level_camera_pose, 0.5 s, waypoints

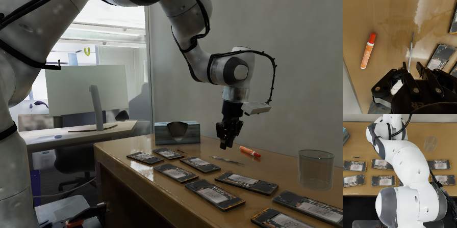R 196 213 816, -15 98 11, -74 -3 -67, 35. Camera 272, 0 11 99, 100 4 0
R549553454485598511426497433035

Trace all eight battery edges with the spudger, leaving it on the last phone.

R548557452500600500425500434036
